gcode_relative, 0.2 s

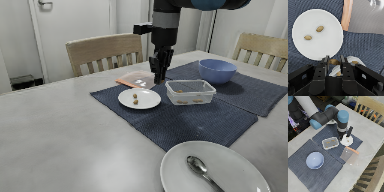R 636 78 83, 0 0 -100, 33 -94 0, 22. Camera 240 514 319, 65 -61 -46, -66 -75 5

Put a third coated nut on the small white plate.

G91 G1 X5.8 Y13.2 Z-15.3 A0.0 B-0.1 C7.8 S0.0
